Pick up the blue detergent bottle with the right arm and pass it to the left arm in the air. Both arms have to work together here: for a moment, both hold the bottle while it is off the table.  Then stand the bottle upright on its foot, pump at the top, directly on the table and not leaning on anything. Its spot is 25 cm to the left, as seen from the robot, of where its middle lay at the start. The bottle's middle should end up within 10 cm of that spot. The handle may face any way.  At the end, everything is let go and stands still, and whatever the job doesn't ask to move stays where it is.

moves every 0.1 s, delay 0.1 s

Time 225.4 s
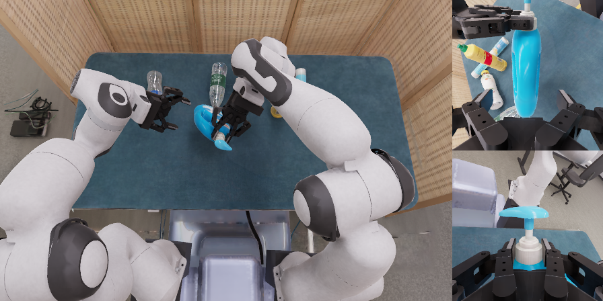C572 R494721333452557433413457526033e557634274 L466718353572570505451556433085e423621242

R500494499
R502495500
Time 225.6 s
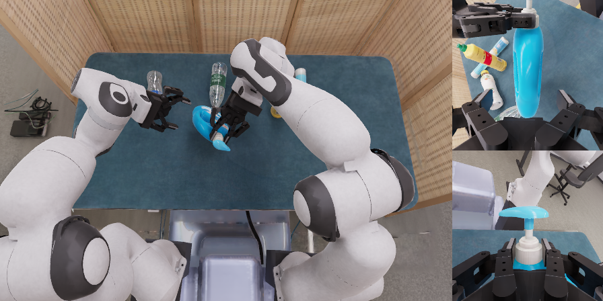C572 R493721333451556433414457527033e557633273 L466719353572570504450555433085e424621243

R502497500
R502498500
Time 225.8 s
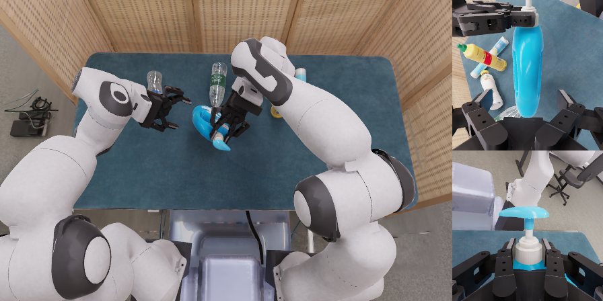C572 R493720333451556433414457527033e557633273 L466719353572570504450555433085e424621244

hold
hold
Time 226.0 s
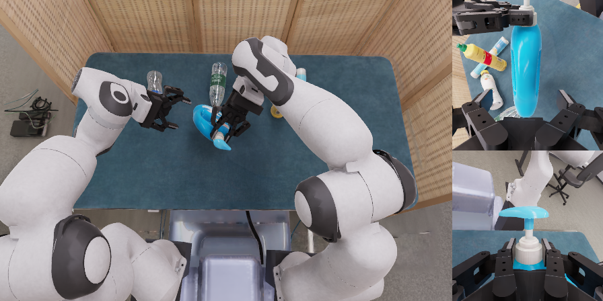C572 R493719333451556433414457527033e557633273 L466719353572570504450555433085e424621244

hold
R500502499
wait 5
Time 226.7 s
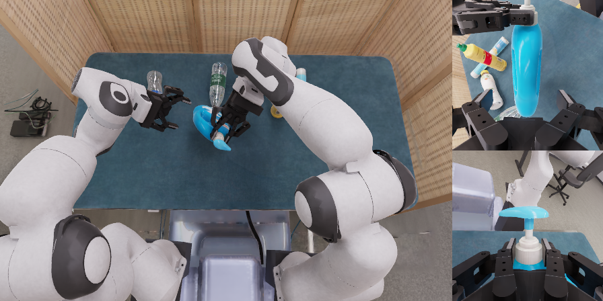C572 R493719332451555433414457528033e557633273 L466719353572570504450555433085e424621244

hold
L509507498
L516513497500499498500
L521519496
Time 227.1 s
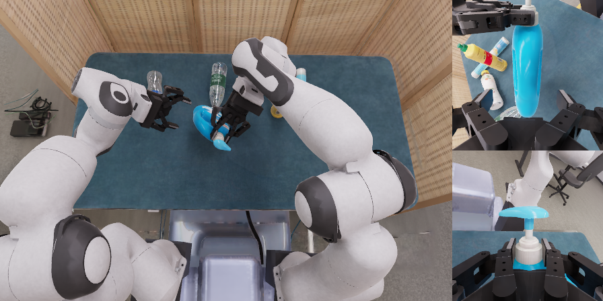C572 R493719332451555433414457528033e557633273 L467719353572569504451556433085e424621244

L516519497
L513520500
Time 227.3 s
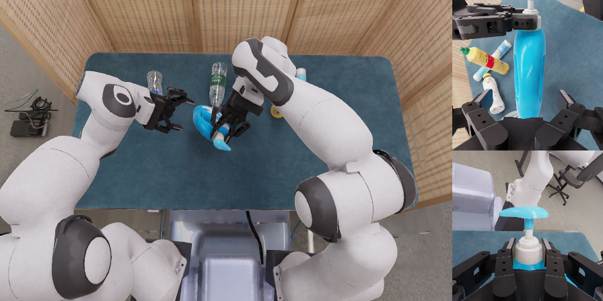C572 R493719332451555433414457528033e557633273 L470720352574567504453557433085e424621244

L511518502
L510518504
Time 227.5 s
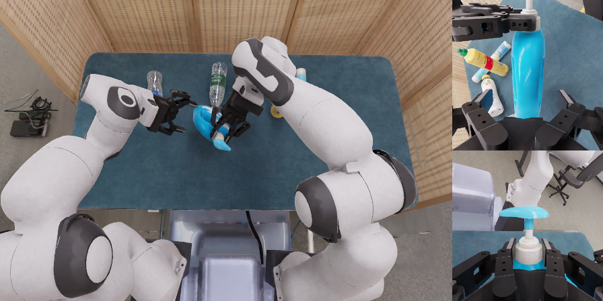C572 R493719332451555433414457528033e557633273 L472722352574567504453557433085e425621245

L510517503
L509517503500500503500
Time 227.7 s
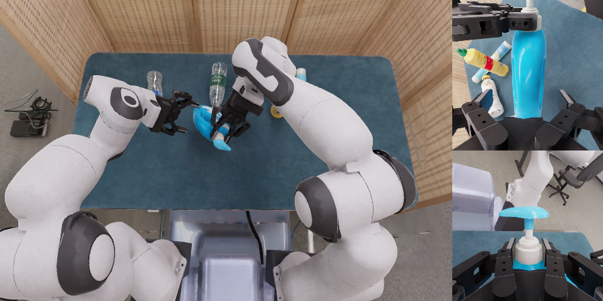C572 R493719332451556433414457528033e557633273 L474723352574567504453557433085e426621246

L508516503500500503500
L508516503500500503500
